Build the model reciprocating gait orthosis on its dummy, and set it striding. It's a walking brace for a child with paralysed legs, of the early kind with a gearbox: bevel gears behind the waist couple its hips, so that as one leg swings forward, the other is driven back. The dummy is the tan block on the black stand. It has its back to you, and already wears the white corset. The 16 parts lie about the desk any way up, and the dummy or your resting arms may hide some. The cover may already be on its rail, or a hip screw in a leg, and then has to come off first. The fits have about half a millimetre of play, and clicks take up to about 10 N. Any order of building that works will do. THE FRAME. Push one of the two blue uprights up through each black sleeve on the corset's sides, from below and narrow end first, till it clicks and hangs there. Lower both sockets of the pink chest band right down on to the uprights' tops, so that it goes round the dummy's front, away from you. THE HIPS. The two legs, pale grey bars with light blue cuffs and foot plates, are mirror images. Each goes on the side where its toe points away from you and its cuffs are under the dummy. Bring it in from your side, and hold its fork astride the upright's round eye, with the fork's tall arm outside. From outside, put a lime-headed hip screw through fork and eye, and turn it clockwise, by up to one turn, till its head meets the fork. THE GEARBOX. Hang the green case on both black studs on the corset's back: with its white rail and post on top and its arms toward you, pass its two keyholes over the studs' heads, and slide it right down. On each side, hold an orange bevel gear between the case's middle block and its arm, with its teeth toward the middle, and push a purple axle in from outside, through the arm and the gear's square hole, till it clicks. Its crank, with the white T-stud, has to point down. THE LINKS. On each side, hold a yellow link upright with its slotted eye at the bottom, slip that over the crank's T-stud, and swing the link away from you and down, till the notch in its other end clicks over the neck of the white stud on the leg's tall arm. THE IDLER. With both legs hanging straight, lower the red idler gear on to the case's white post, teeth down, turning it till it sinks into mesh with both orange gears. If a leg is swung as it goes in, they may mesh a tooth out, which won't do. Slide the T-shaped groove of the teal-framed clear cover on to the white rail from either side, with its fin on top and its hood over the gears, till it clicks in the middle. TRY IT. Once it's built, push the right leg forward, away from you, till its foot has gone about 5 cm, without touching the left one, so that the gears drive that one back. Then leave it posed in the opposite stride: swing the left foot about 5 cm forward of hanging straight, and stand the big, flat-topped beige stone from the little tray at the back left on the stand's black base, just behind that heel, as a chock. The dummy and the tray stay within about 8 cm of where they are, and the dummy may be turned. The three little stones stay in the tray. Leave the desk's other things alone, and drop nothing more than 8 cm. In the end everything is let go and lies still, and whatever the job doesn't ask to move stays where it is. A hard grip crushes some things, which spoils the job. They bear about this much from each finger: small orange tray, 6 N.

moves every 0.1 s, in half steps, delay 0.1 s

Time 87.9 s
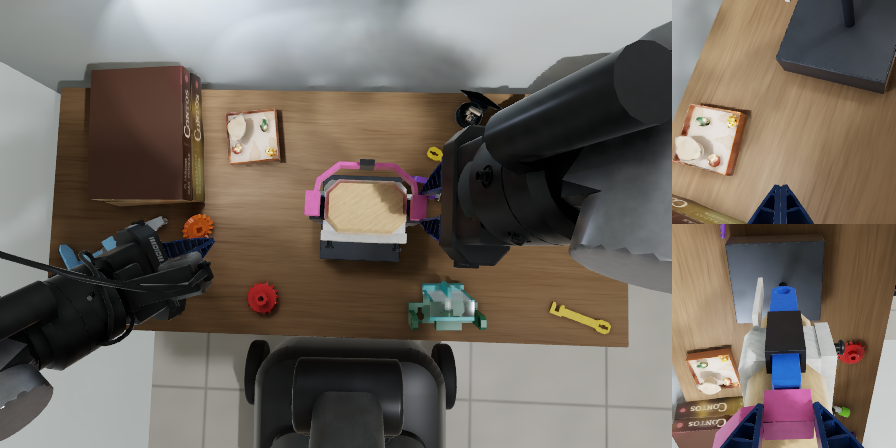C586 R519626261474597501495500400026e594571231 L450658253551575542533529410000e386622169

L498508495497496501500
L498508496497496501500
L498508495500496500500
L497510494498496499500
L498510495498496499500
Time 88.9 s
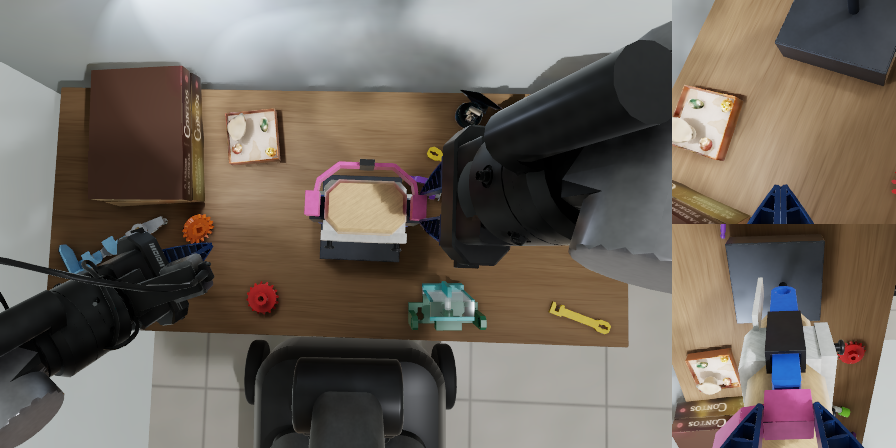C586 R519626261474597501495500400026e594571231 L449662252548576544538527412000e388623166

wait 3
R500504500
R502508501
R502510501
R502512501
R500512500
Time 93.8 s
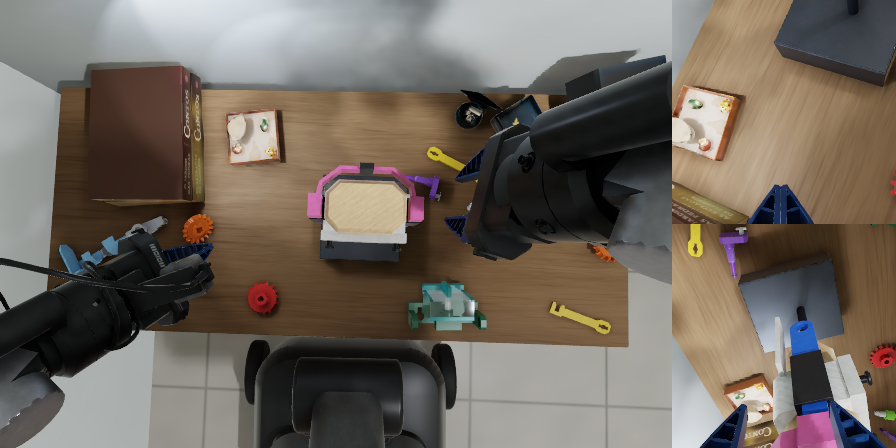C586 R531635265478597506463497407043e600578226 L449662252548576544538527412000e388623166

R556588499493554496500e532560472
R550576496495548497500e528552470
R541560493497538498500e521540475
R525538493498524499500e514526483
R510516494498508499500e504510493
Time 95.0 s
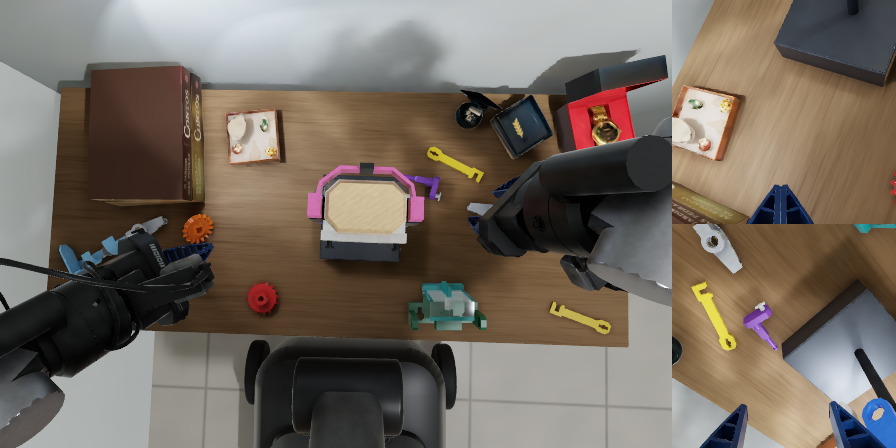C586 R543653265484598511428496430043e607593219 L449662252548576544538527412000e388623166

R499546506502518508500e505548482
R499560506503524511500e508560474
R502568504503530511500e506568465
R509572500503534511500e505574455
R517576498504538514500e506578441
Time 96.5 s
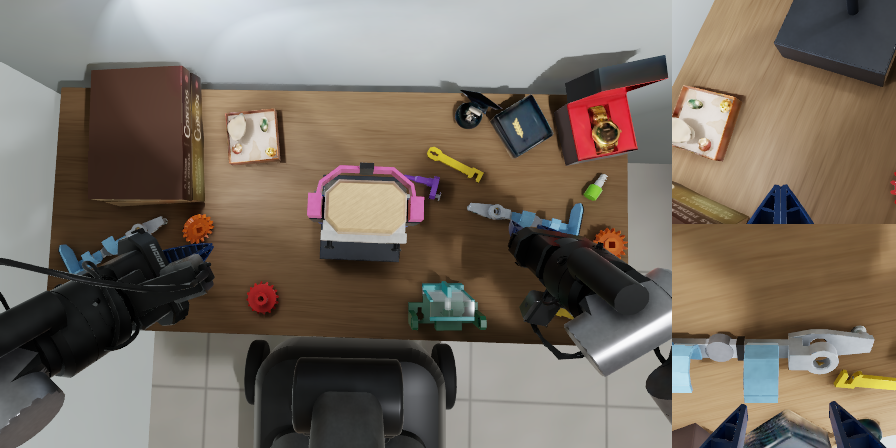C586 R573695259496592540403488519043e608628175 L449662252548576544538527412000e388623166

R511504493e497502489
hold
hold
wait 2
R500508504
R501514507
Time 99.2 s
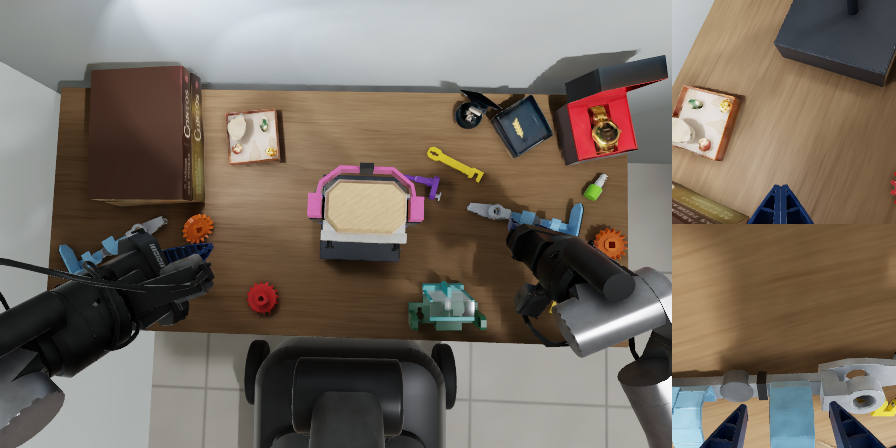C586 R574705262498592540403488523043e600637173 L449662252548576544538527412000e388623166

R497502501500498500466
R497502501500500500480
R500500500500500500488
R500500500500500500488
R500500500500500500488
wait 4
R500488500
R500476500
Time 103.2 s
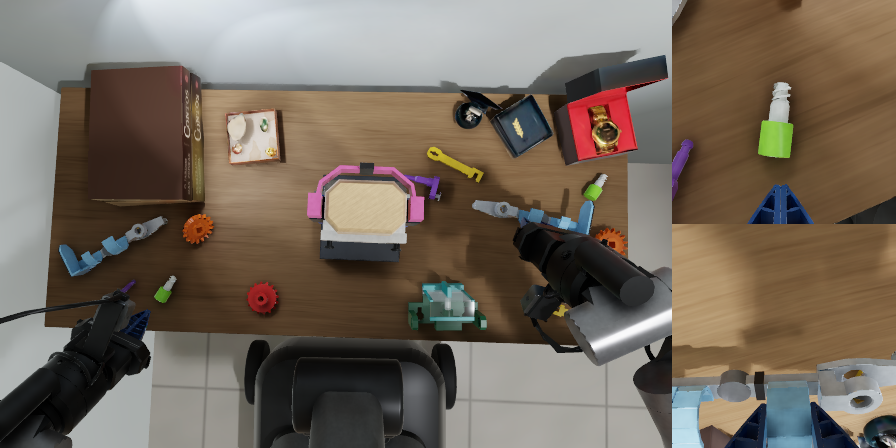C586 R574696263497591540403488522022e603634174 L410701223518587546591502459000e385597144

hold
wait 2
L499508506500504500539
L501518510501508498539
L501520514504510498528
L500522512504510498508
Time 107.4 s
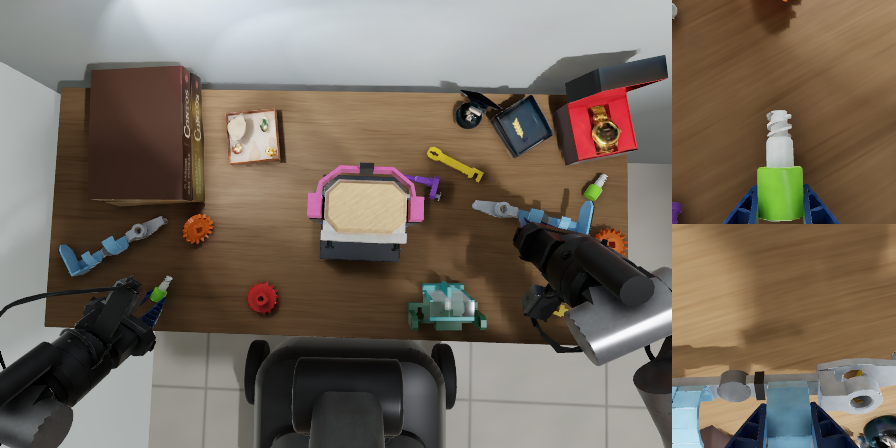C586 R574696263497591540403488522022e603634174 L412706230528584547585501448020e380597158

L499492497
hold
hold
R481502496500496504490e498502499
R430502486498488520490e493506496
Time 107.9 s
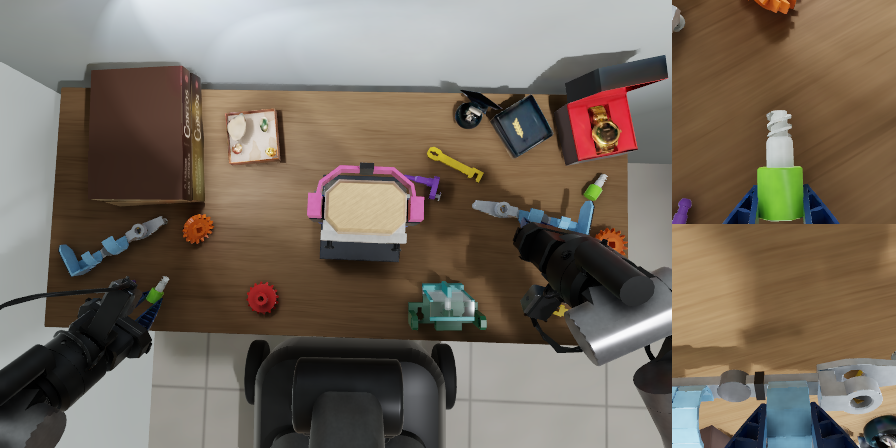C586 R573696262496591540403487521022e602635173 L411705229528584546585501447020e379595158

R366496472499480538490e485514489
R320480457499474555490e479518484
R297456445498472564490e477520480
R298430438499474566490e473520478
R316408439502476565490e473520478
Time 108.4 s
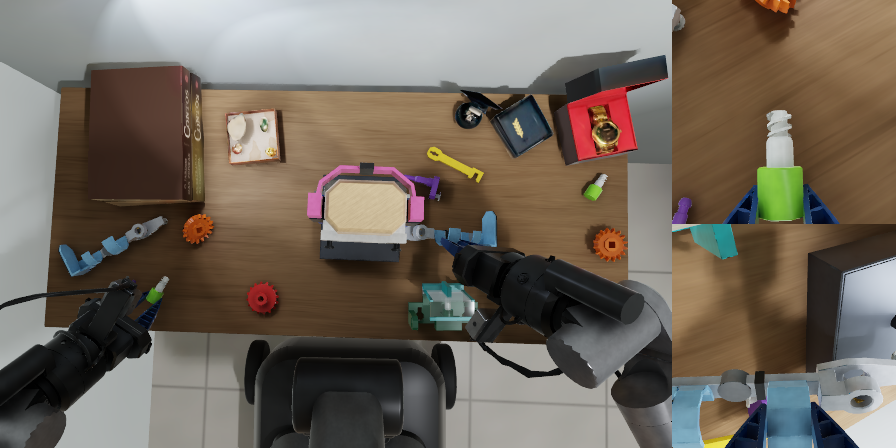C586 R528687251445577533419442501022e599638170 L411705229528584546585501447020e379594158

R351402447502482561490e475516479
R394414460500490548490e479512484
R438446476500496528490e487508490
R475478491501498510490e495504497
R493494496
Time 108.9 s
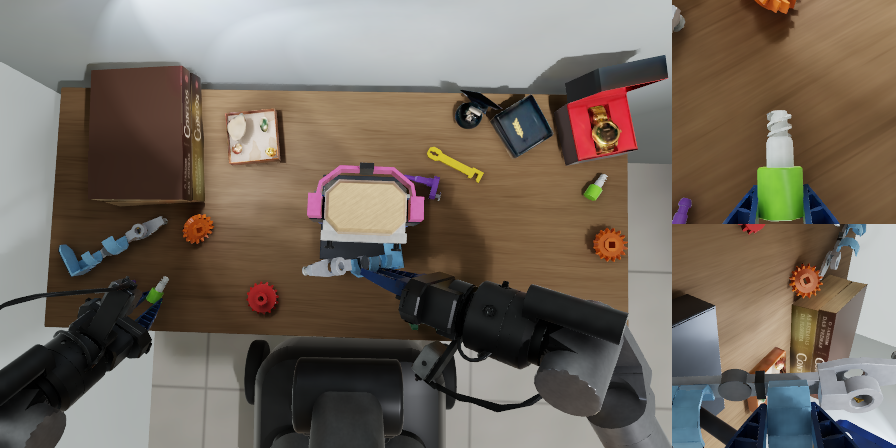C586 R504670243420553527444418494022e594641166 L411705229528584546585501447020e379594158

hold
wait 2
R494502499497500505490e494504499
R481506496487504518490e481512489
R471512498478510531490e464520478
R467516502471516543490e451524470
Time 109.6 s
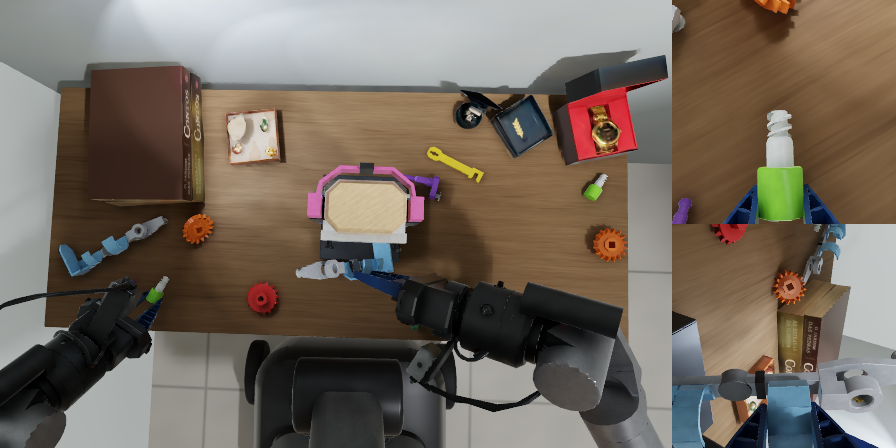C586 R501670242414544526455411501022e590643164 L411705229528584546585501447020e379594158

R467518506467522550490e442524465
R474520513465528549490e437522464
R481520517468528544490e441516466
R488520516476524535490e452512475
R494516510484516521490e469506485
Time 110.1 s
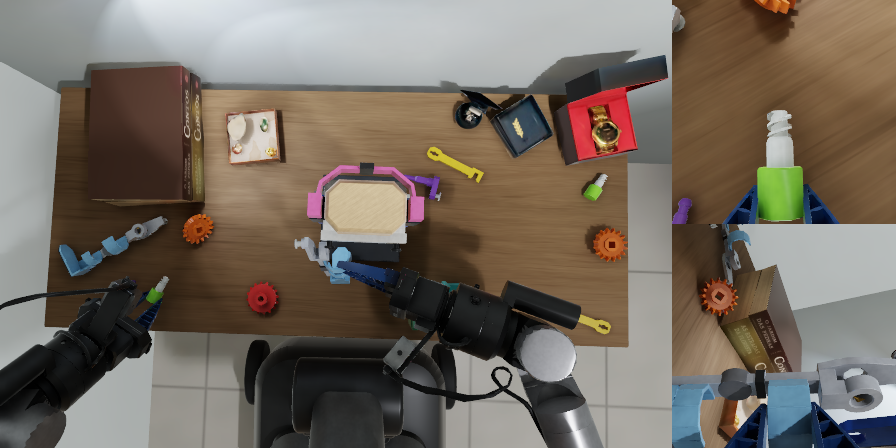C586 R495673245409515538498405531022e578648157 L411705229528584546585501447020e379594158

R498510503492506507490e488502493
hold
hold
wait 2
L495504513505510512490
L489508528509520521490
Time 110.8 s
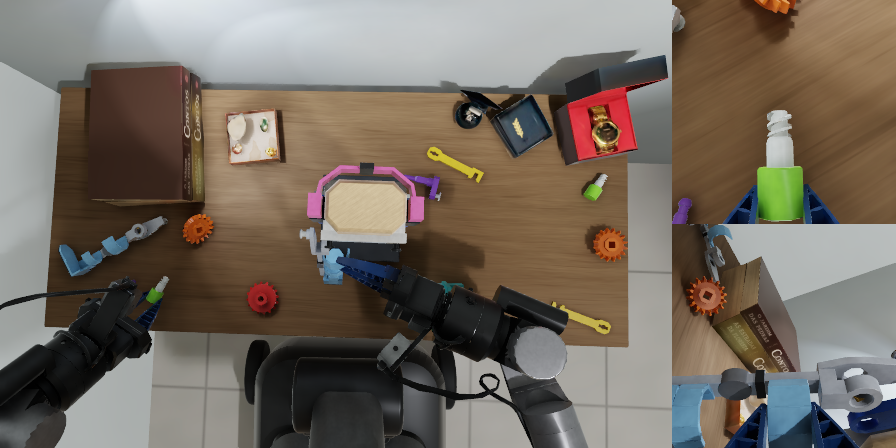C586 R494674246409513540501406534022e575648156 L411706230526585546583505444020e380596157

L493502540514520524490
L496498539516520525490
L508492539517520523490
L511488541518520524490
L518484540519518523490
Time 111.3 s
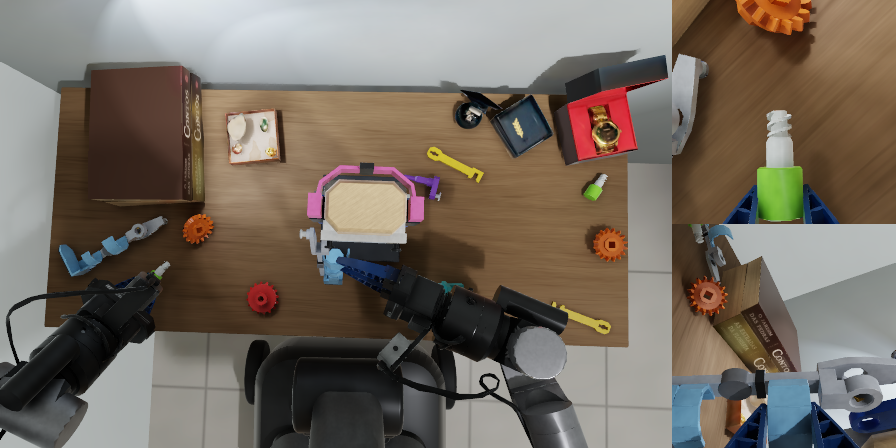C586 R494674246409513540501406534022e575648156 L410705240516583554566531432020e384607152

L521480540522516522490
L529474542523516520490
L535472540523516520490
L542468540523518520490
L546468536524518518490
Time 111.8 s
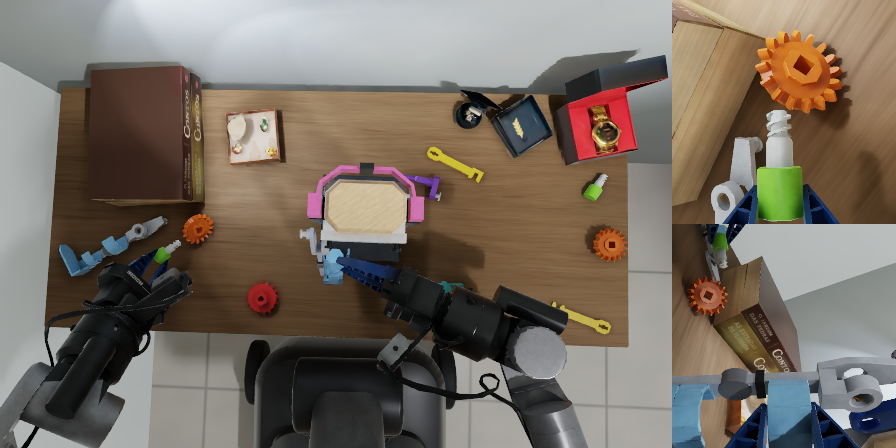C586 R494674246409513540501406535022e575648156 L417698250510573568546558432020e392619147

L551462536528518516490
L556462534527516513490
L560460532527516513490
L562458528528518511490
L564458525526520510490
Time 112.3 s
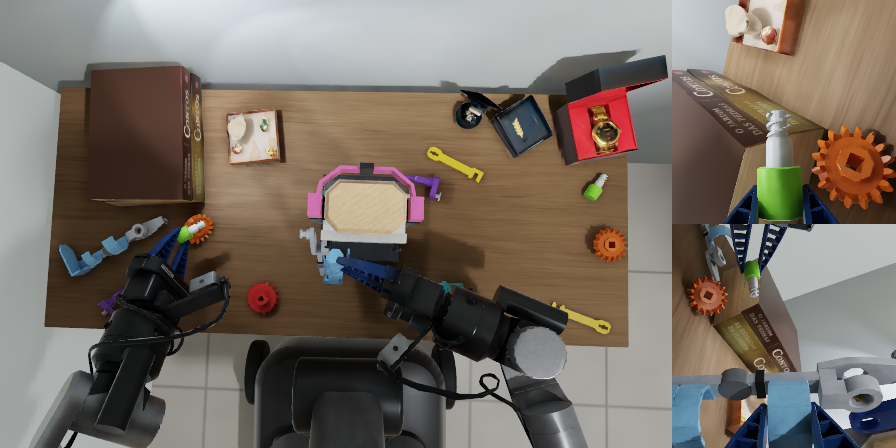C586 R494674246409513540501406535022e575648156 L432687259513555583525579444020e402628143

L565460523526520510490
L566458521528520507490
L566462517529520505490
L564466513527520506490
L563468510527520506490
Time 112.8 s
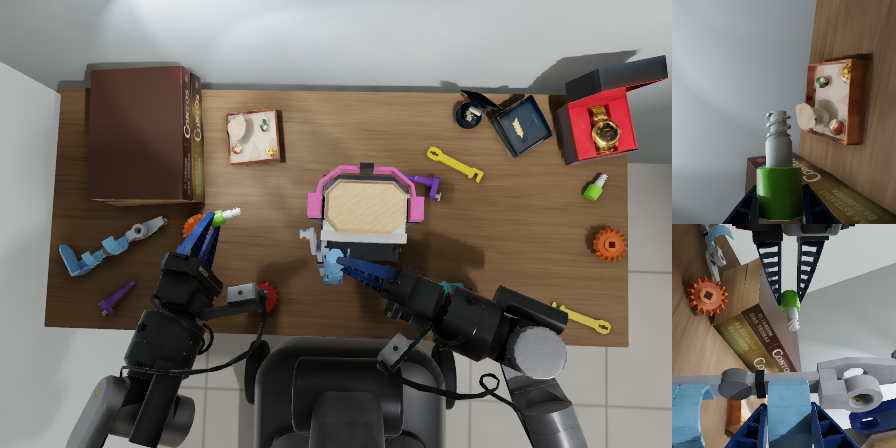C586 R494674246409513540501406535022e575648156 L449676264527533590509593463020e410633141

L537480507517512503490
L536484505516512500490
L550474505524518502490
L535484504515512502490
L530488503513510501490
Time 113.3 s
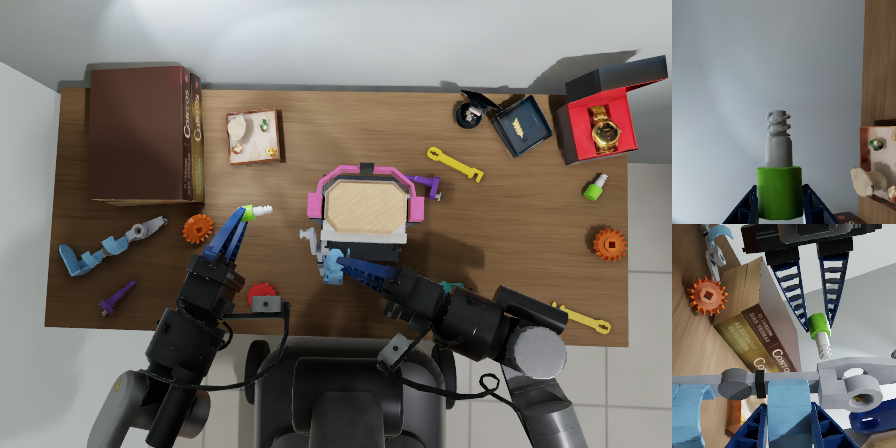C586 R494674246409513540501406535022e575648156 L460670265538518591503598479020e414637141

L536484502517514503490
L534486501515514502490
L522490501509508500490
L518494501507506499490
L521492500510508499490
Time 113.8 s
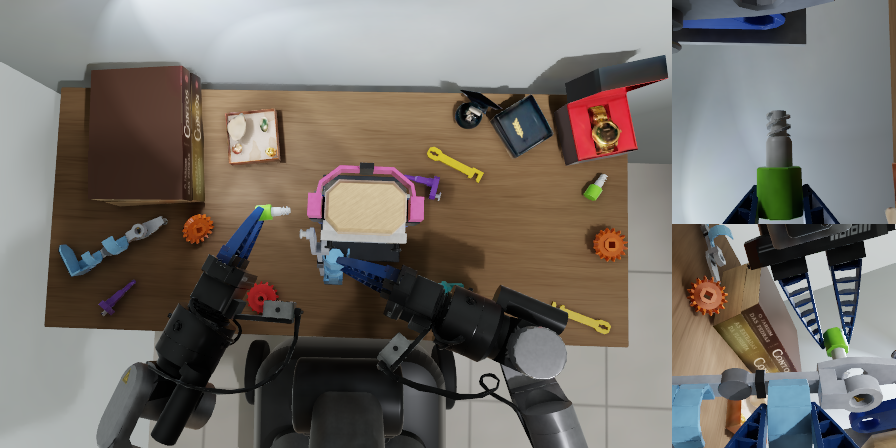C586 R494674246409513540501406535022e575648156 L467667265547508588500600491020e416639143

L518494501509506500490e522512501
L513496501506504501490e522510498
L508496502506504501490
L506498501505504498490
L508496502505504498490
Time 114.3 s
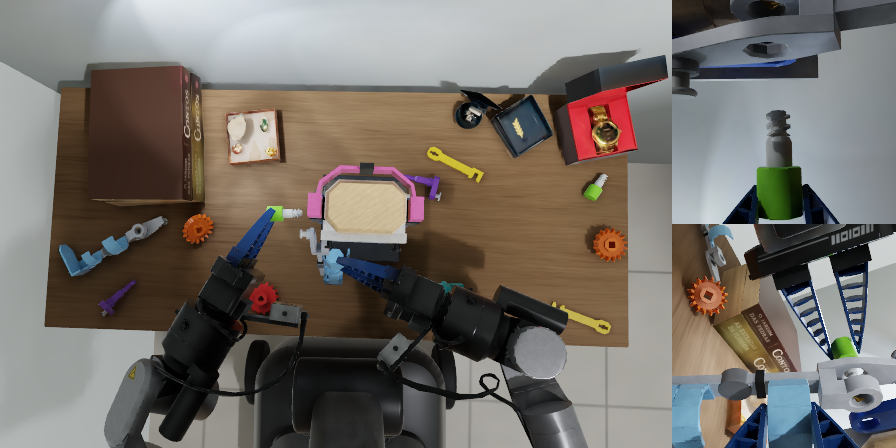C586 R494674246409513540501406535022e575648156 L471665265552502585500600497020e419641144

L509496500504504500490
L508496502
L503498502
Le510504499
Le510504499
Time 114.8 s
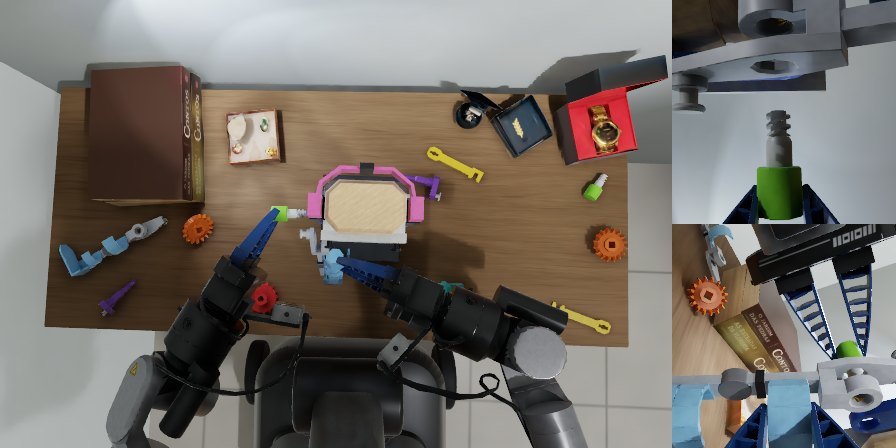C586 R494674246409513540501406535022e575648156 L473665265554501584500600499020e419642145

hold
hold
hold
hold
R502502505
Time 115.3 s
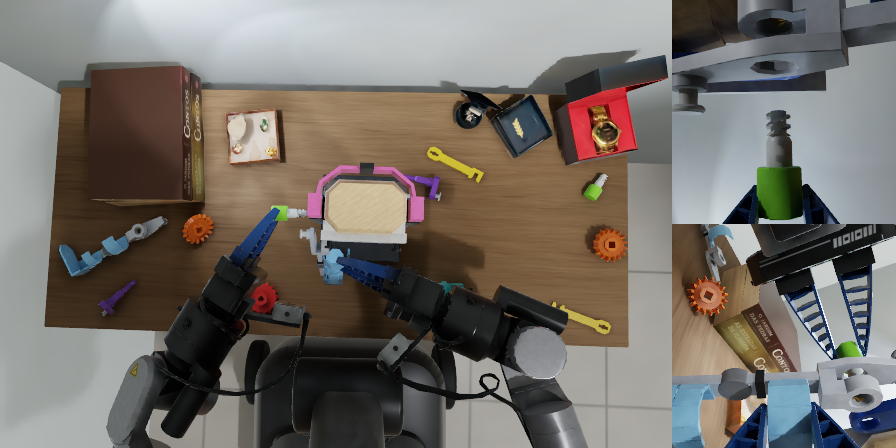C586 R494674246409513540501406535022e575648156 L472665265554501584500600499020e420642144

R501502510
R502500513
R502500513500502500490
R502500513
R501500510
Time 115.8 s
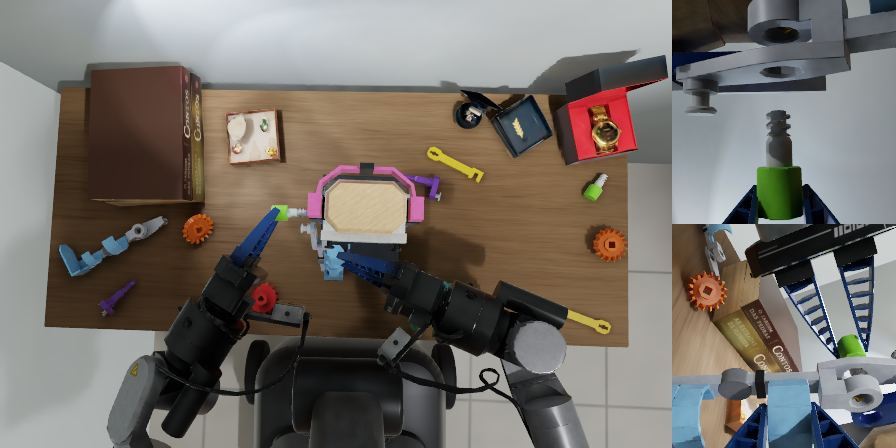C586 R495675248409514540501406535022e575649157 L472665265554501584500600499021e420642144

R505500507
R506500506e515496506
R505500507504500500490e514498508
R502502505507500499490
R501500507
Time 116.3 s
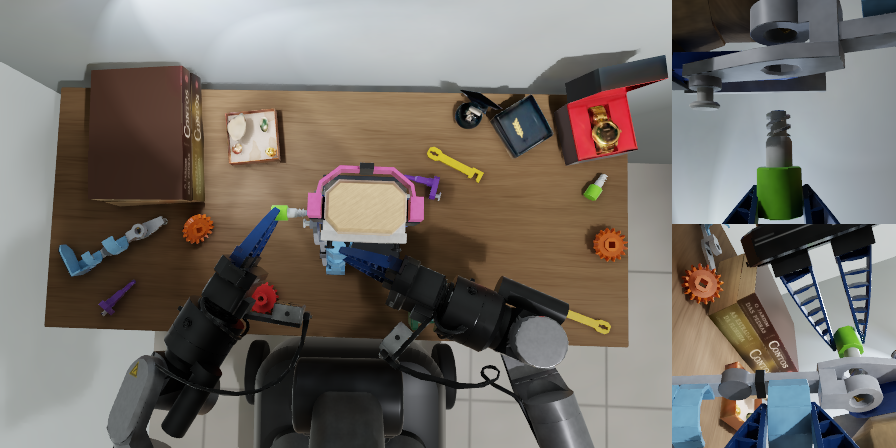C586 R495675250410513541501405532022e576649159 L472665265554501584500600499021e420642144

R500500509504500500490
R500500512509500500490
R501500510507500499490
R501500510507500499490
R501500510511500501490
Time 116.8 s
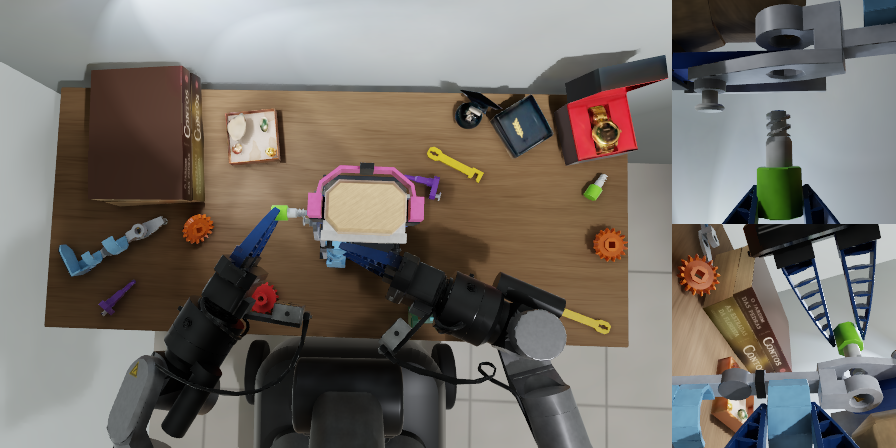C586 R495676252409511541500404526022e575650161 L472665265554501584500600499021e420642144

R500500509508502502490
R502498505e510498506
R501498503e515496506
hold
hold
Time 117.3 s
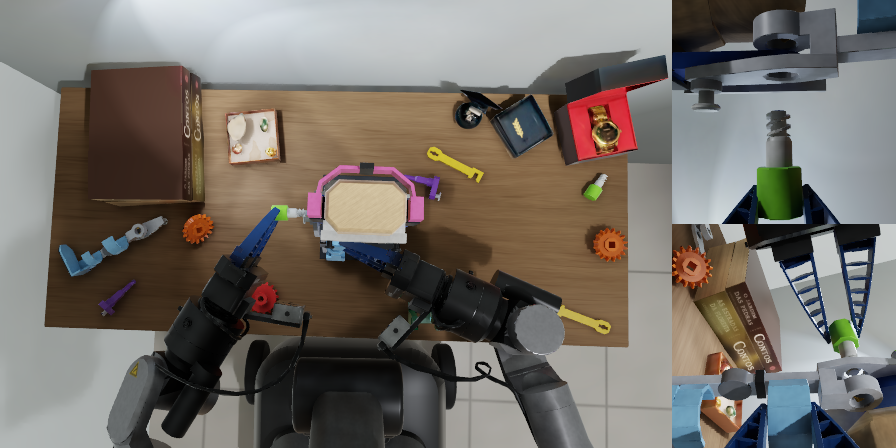C586 R495675253410508542502403523022e575650162 L472665265554501584500600499021e420642144

hold
R500500504503500499490
R501500507507500499490
R501500510510500499490
R502500513511500501490
R501500514511500501490
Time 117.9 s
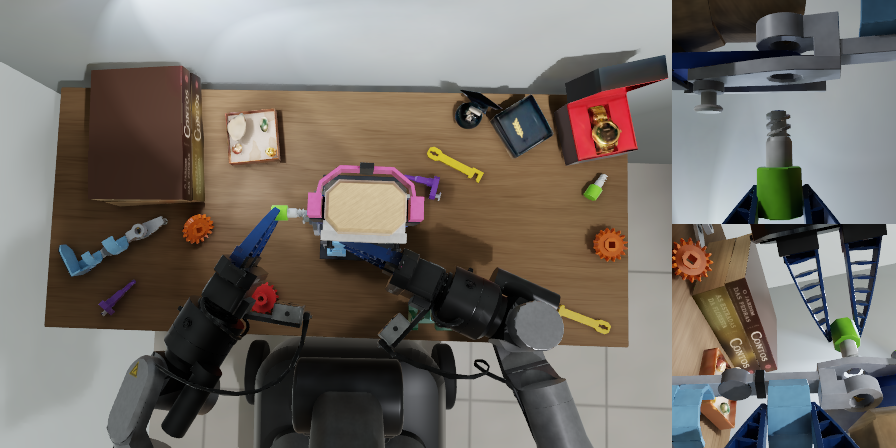C586 R496676254410506542501401516022e574650163 L472665265554501584500600499021e420642144

R500502512507502499490
R500498509507502499490e507500511
R500498509506500501490e511500513
R500502509507498499490
R501502507507500499490
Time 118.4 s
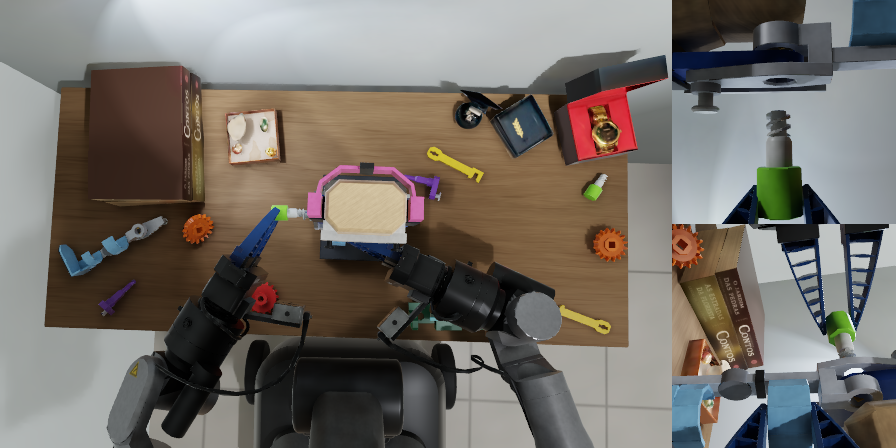C586 R496676257410504543500400509022e573651166 L472665265554501584500600499021e420642144

R502498508506500501490
R501498510506500501490
R500498512507500499490
R500498512507500499490e507500516
R500498512509500500490e509500517
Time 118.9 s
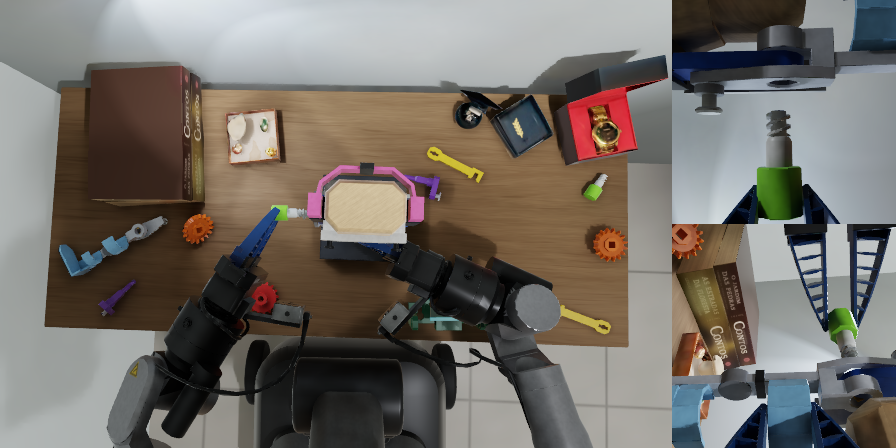C586 R496676258409501542500400503022e573652168 L472665265554501584500600499021e420642144

R501500510
R501498507
R502496505
R502498505
R502498505
R502496505
R502498504
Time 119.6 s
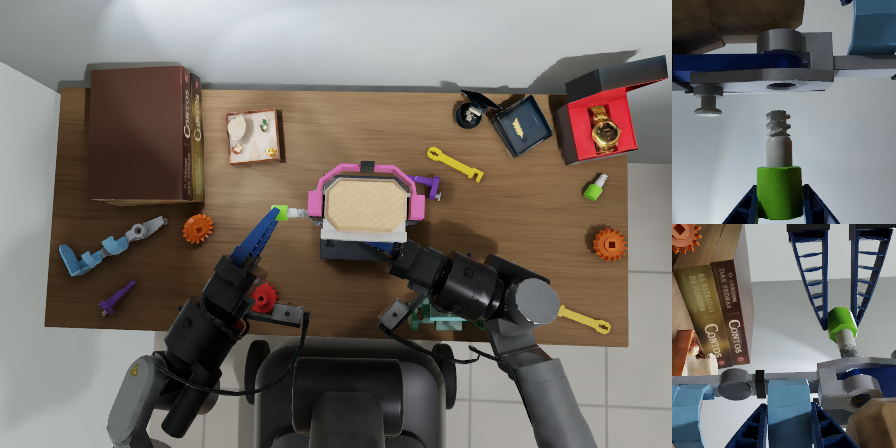C586 R495676259409500542500400500022e573651170 L472665265554501584500600499021e420642144

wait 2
R501498498
R500500496
R500498496500502500490
R498496496500504500490
R497496501
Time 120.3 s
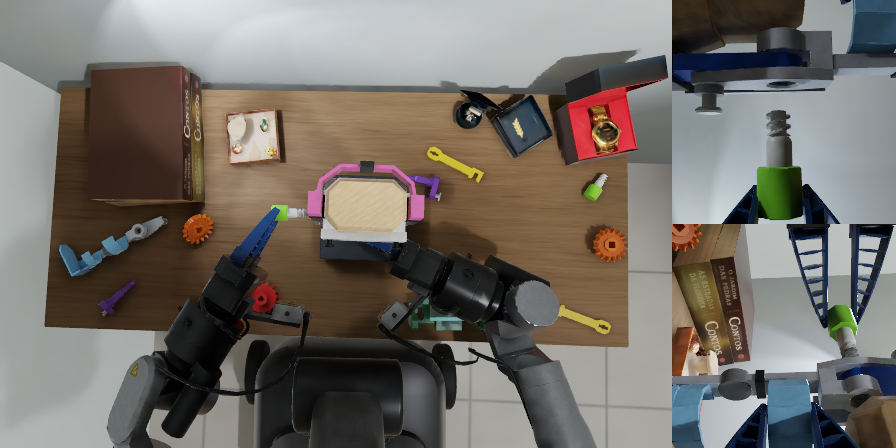C586 R496676259410500544500400500022e574651169 L472665265554501584500600499021e420642144

R496498502
R497498505e510498510
R499498506e513498514
hold
hold
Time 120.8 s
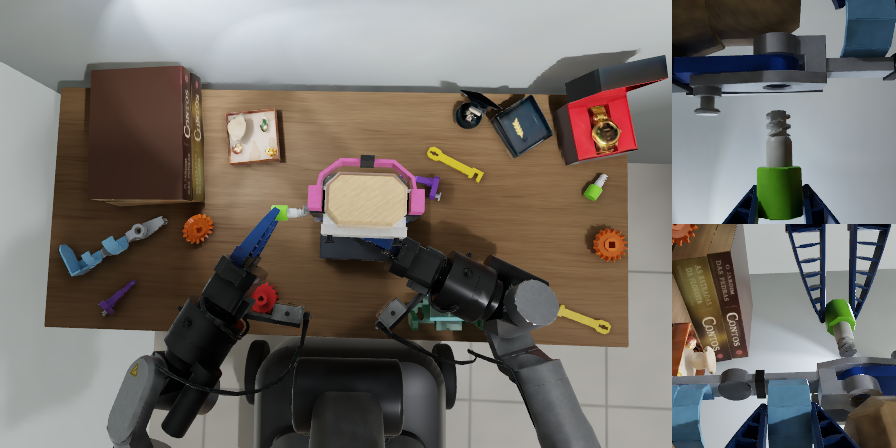C586 R496676260410500544500400500022e575651170 L472665265554501584500600499021e420642144

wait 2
R499500497
R498500495
R499500497
R499498502499502502490
R500498504
